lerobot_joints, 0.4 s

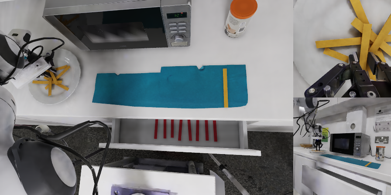R joints 10 24 26 -101 -12 122 4, 540 358 28, -1 -1 -100, -60 80 0, 24. Camera 293 -198 714, 20 21 -96, 5 -98 -20
{"j1.pos": 10.5, "j2.pos": 24.2, "j3.pos": 26.1, "j4.pos": -100.7, "j5.pos": -11.8, "j6.pos": 122.1, "j7.pos": 4.0, "grip.pos": 27}

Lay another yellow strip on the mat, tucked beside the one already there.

{"j1.pos": 10.5, "j2.pos": 24.2, "j3.pos": 26.1, "j4.pos": -100.7, "j5.pos": -11.8, "j6.pos": 122.1, "j7.pos": 4.0, "grip.pos": 24}
